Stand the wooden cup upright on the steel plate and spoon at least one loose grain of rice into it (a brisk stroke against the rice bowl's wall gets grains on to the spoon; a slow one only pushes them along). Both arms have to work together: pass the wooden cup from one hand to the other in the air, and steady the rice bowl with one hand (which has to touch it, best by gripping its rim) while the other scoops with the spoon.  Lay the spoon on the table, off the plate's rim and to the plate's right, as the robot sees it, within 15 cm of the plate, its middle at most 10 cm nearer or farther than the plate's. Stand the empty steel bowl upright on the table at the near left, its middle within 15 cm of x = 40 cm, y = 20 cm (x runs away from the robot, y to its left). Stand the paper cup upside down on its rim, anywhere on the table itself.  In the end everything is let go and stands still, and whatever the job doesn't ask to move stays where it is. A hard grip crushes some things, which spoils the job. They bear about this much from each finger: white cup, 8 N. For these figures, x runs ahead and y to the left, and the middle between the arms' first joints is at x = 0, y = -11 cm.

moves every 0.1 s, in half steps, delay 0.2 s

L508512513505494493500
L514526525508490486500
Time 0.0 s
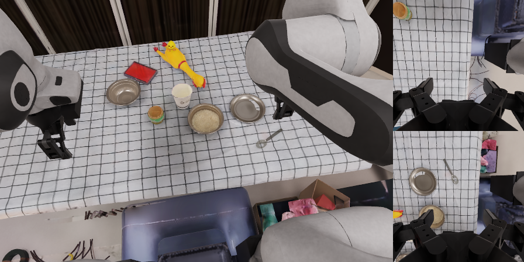C560 R549631342501600503514502401085e567548223 L425635317499600496516496401085e443547204

L525552547514482473500
L534566566519476467500
L540576578525472461500
L544580579526472460500
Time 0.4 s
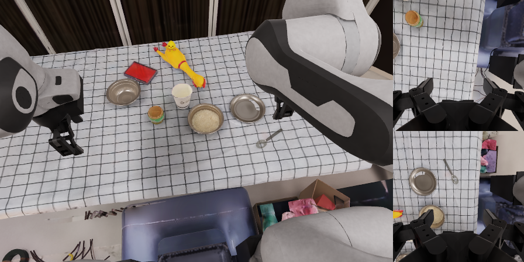C560 R549631342501600503514502401085e567548223 L429641324513599505527501404085e441545208

L545580581528472458500
L545580584526472457500
L544578586526470457500
L544578590530468455500e512502661
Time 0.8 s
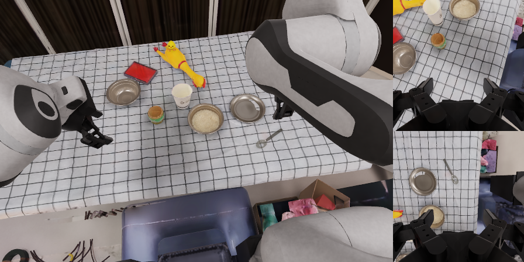C560 R549631342501600503514502401085e567548223 L438657340537589528548507413085e433541225

L543586595532462452500e541514677
L547600603536458450500e560530698
L550610605534462456500e566548703
L549614607532464466500e570564698
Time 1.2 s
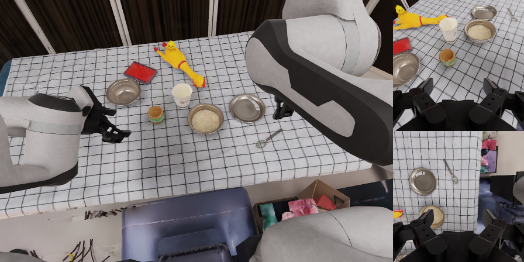C560 R549631342501600503514502401085e567548223 L445669351552573544562503422085e433541248

L534598591525472479500e562562658
L521570564518482488500e545552609
L507526525508494496500
L499488502
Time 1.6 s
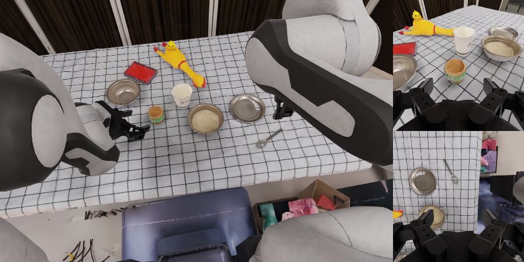C560 R549631342501600503514502401085e567548223 L454687366555555563575499434085e442549275

L497488498
L500504497
L502504501
hold
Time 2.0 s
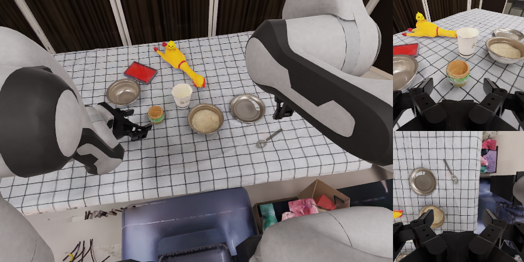C560 R549631342501600503514502401085e567548223 L454688368555553565576500436085e444551278

hold
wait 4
L507510510
L515518520
L527530534
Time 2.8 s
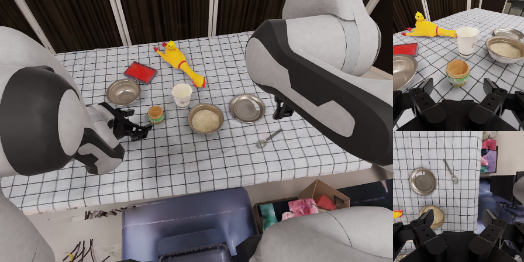C560 R549631342501600503514502401085e567548223 L454688368555553565576500435085e445552280

L532534541
L531532539500498500494
L526530539500498500494
L522522531500500500492
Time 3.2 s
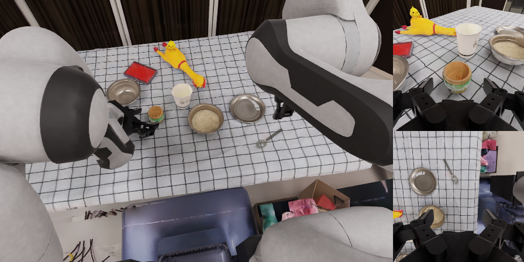C560 R549631342501600503514502401085e567548223 L460694374555553564576500435084e449557286

L519518526
L510510514500498500460
L503504507502498501460
L500500503502500501460
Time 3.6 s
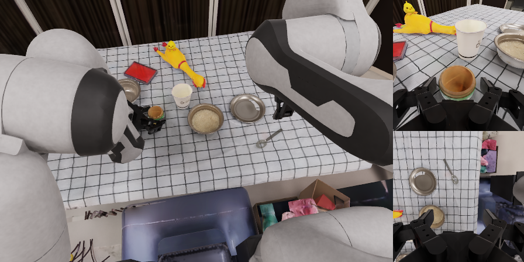C560 R549631342501600503514502401085e567548223 L464698380555553564576499435074e452561291

L499500502500500500460
L499500502500498500460
L499500502500500500460
L499500502500500500460
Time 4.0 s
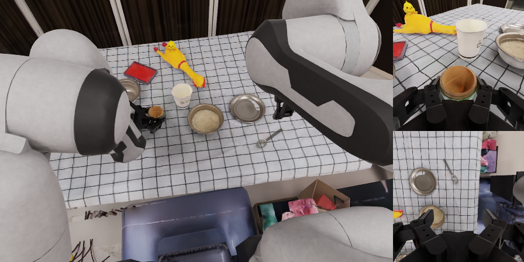C560 R549631342501600503514502401085e567548223 L464699381555553564576500435055e453562292

R482506512500486500500 L500480500
R464512523500474500500 L500460500
R434524541498456499487 L503438500
R420528553498442499487 L507434497
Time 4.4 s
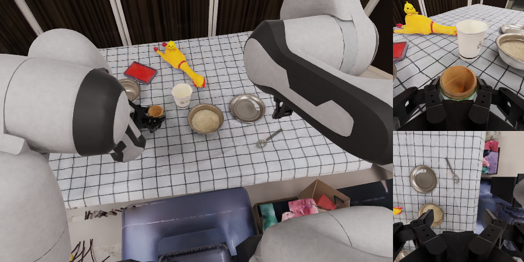C560 R547631344501600503522503402085e568547226 L464697381555553565576500435055e452561290

R411530559497438500480 L518446496500518500490
R414528559497438500490 L528456495500538500490
R415528557497438500481 L534464497498554499490
R412528557500438500491 L542466500498562499490
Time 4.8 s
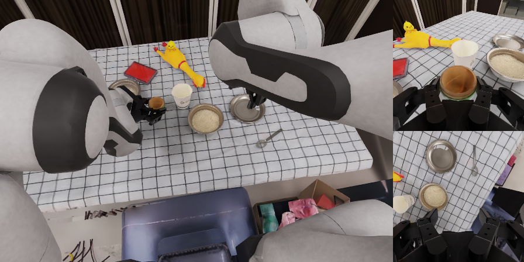C560 R530638354500600502561501421067e567542243 L468684381560553560570501428055e449554283

R410530556500438500483 L539476501497550498490
R412528557497438500491 L525484503497534500490
R412528557497438500484 L511494498500516500490
R411528562497438500491 L504496498498504499460
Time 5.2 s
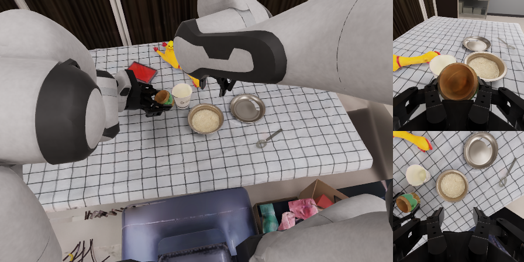C560 R511644365500600502591501458047e560540262 L475678381578553532538500408050e448555285

R416532553498436499484 L498500499498500499460
R421532549498438499490 L500500500500500500460
R432542537498452499492 L500498500500500500460
R437552529498464499500
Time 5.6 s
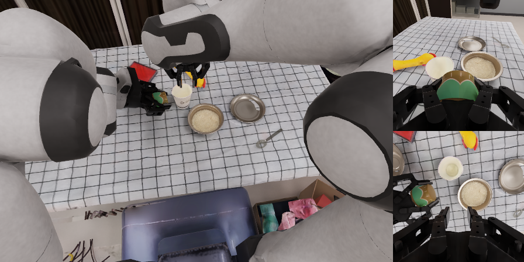C560 R492651376500600500600500506028e549544280 L476678380580553529534500406044e448556286

R452550515500472500500
R466540510500480500500
R489516505500492500500
R498502503
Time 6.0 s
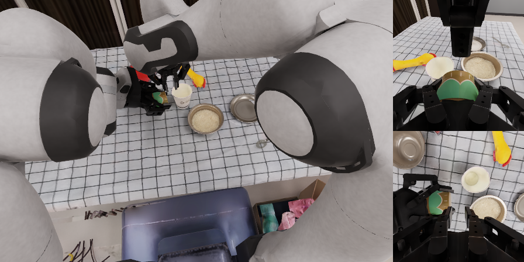C560 R480661381500600500595500532024e542549290 L476678380580553529534500406044e448556286

hold
hold
hold
hold
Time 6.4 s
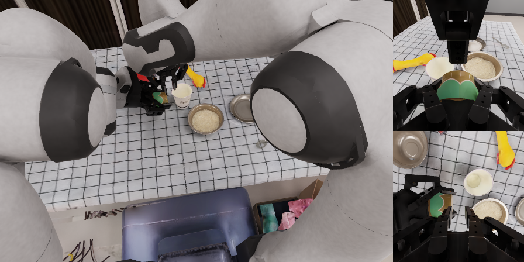C560 R479662382500600500594500534024e541550292 L476678380580553529534500406044e448556285

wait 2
L483500490497500508490
L464498482496500516490
L432496464491502530490
L415498451488502538490
L411506449486502544490
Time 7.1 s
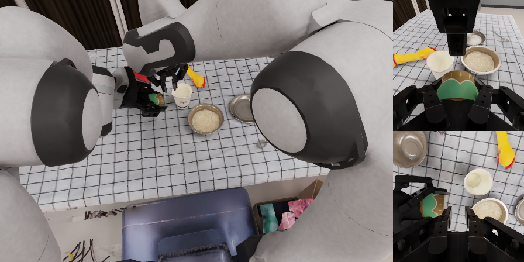C560 R479662381500600500594500534024e541550292 L471678378575561527534500406044e447554282

L419512452486502544490
L429518459483504552490
L432518461482504556490
L431518463481502560490
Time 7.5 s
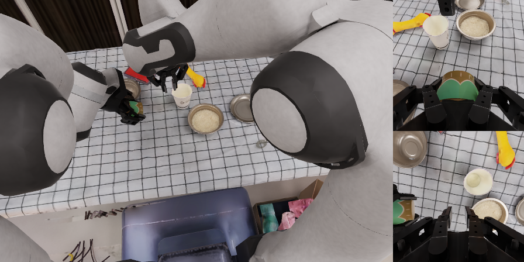C560 R479662381500600500594500534024e541550292 L452680368551584519532501405044e445548273

L426522459481502560490
L418524456481502560490
L417522458482502559490
L419524459481502560490
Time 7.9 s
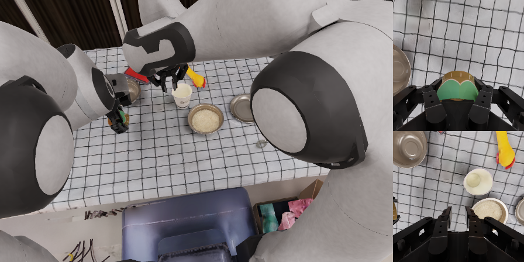C560 R479662381500600500594500534024e541550292 L437684359511599505529502404044e447547270

L424524462481502560490
L437524472485502556490e554526531
L446524479487502549490e559534535
L463538486491502530490
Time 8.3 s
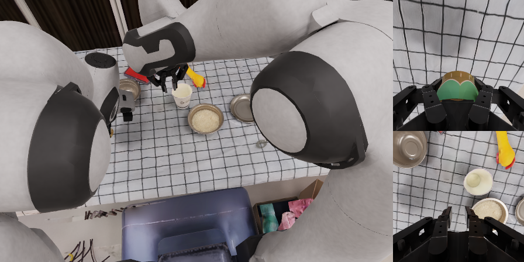C560 R479662381500600500594500534024e541550292 L421690350469595492527500404044e455550272

L479552495495502514490
L494550501
L496534502500500503490
L501516506
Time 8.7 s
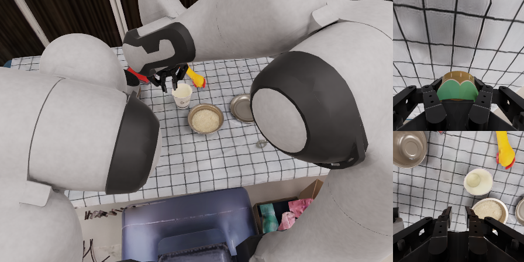C560 R479662381500600500594500534024e541550292 L414698347451586487525500403044e465556279

L502514504
L502512501500500500540
L500508503500500500540
L500504503498500499540
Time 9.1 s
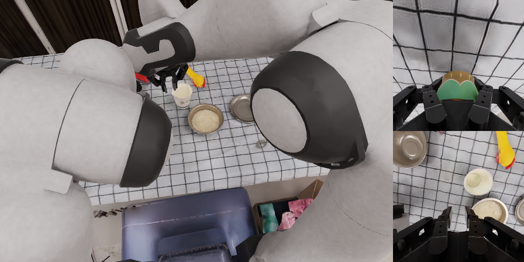C560 R479662381500600500594500534024e541550292 L414702347450586487525500403044e467559282

L500504503498500499532
L499504502500500500523
L502504501500500500514
L502504501500500500505
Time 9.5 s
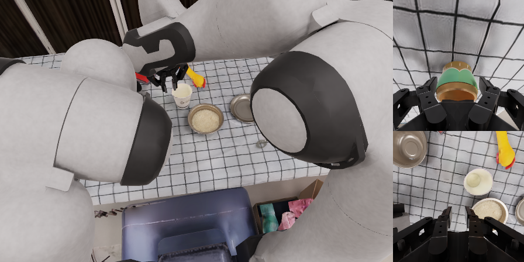C560 R479662381500600500594500534024e541550292 L414702347450586487526500403076e467560283

hold
hold
hold
hold
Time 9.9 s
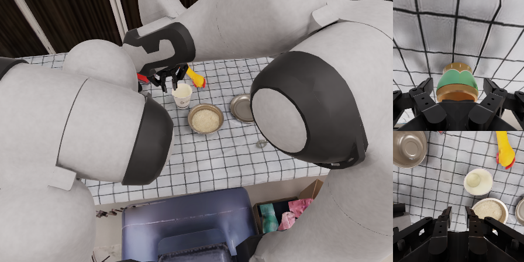C560 R479662381500600500594500534024e541550292 L414703347450586487526500403085e466560283

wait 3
L504490501504500488500
L510482503506500475500
L513468502511500454500
L514466500515500444500
L511478498516500440500
L508494496516502440500
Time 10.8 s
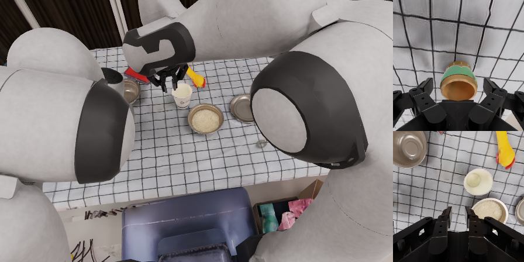C560 R479662381500600500594500534024e541550292 L416698348471595492526500403085e455553279

L506506499514502446500
L506504502511500464500
L505498503513500458500
L505496503514500446500
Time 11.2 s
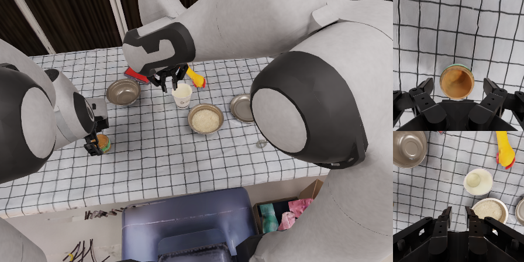C560 R479662381500600500594500534024e541550292 L417696348509600502526500403085e438549275

L496496502518500437500
L489500502519502440500
L505504503516502443500
L510508507515500444494
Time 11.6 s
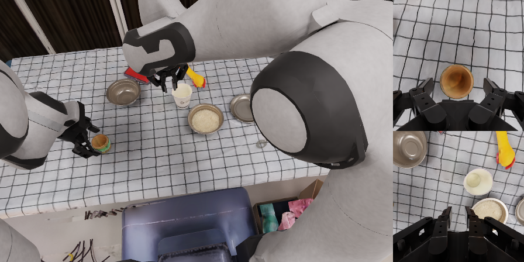C560 R479662381500600500594500534024e541550292 L417695347546588512526500403085e429551277

L507510505515500444494
L507508505511500457494
L505508503508500471500
L508502506503502490460
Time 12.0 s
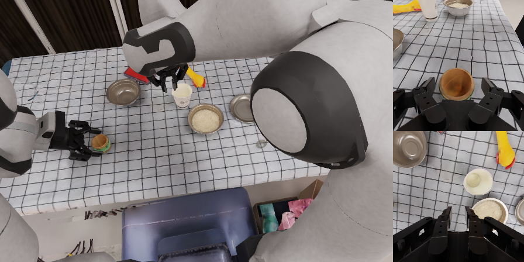C560 R479662381500600500594500534024e541550292 L419697348577560521526500403079e418559286

L508500503500500497460e490502497
L501502498499500502460e492498494
L499500494500500500460
L497500493499502502460
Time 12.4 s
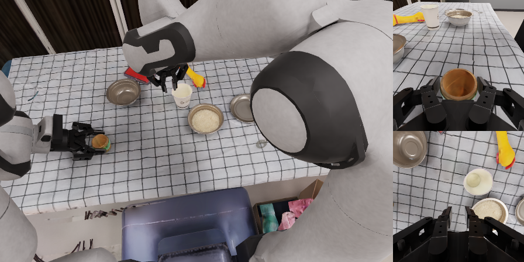C560 R479662381500600500594500534024e541550292 L420698349582553522526500403059e414563289

L501500496499502502460
L500500497499500502460
hold
hold
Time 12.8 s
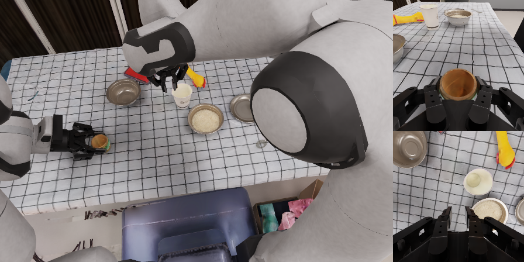C560 R479662381500600500594500534024e541550292 L420698349582553522525500403055e413563289

hold
hold
L500480500
L500460500
L506442502
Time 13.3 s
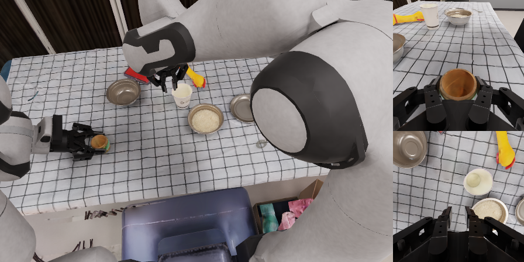C560 R479662381500600500594500534024e541550292 L420697349582553522526500403055e413562288

L510440503
L532454513
L551464525
L574480541498496499490
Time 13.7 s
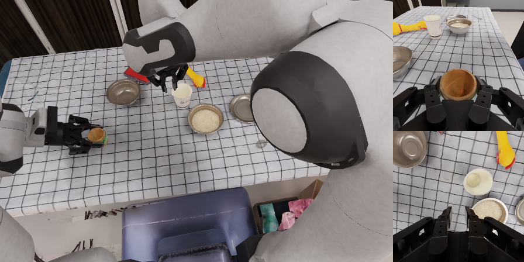C560 R479662381500600500594500534024e541550292 L421686350582553522526500403055e417557282

L585488549
L588492549500494500490
L585490549
L583488549500496500490
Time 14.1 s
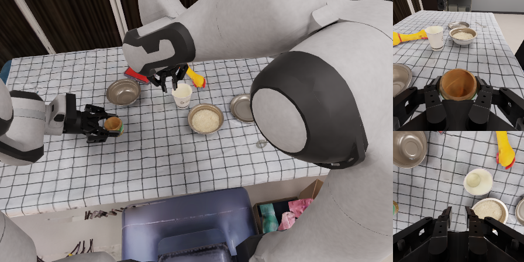C560 R479662381500600500594500534024e541550292 L437682358582553523527499404055e423554281

L583488549500496500490
L583490552500494500490
L586490552
L584492551500496500490
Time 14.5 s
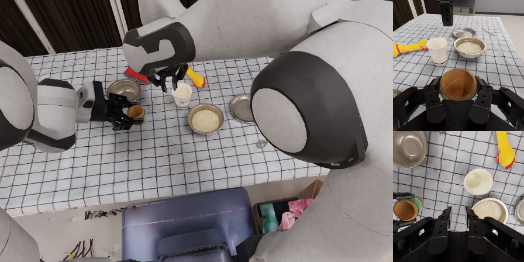C560 R479662381500600500594500534024e541550292 L455679368581553526530500405055e429553282

L582492551500494500490
L561496539
L543496529
L514498515
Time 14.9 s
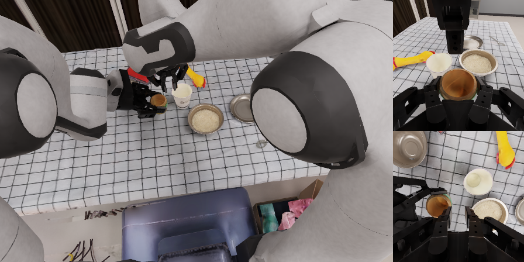C560 R479662381500600500594500534024e541550292 L473677378580553528533500406055e435554284

L503500507
hold
hold
hold
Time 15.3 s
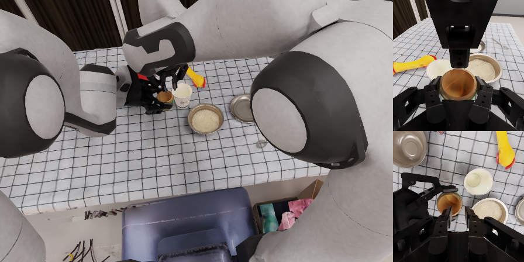C560 R479662381500600500594500534024e541550292 L477676381580553528534500406055e436555285

R502514501
R505528503
R505540503
R504542505
R500532503
R500528503
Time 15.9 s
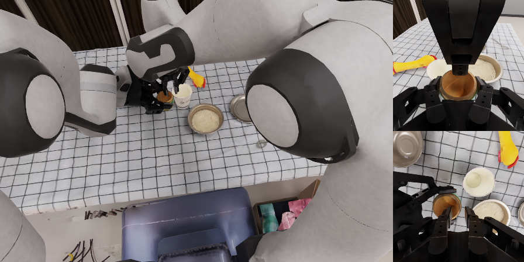C560 R480668382500600499594500533024e540551294 L477676381580553528534500406055e436555285

R500516503501498498476
R500508503501498498476
R499502502500500500479
R500500500500500500489
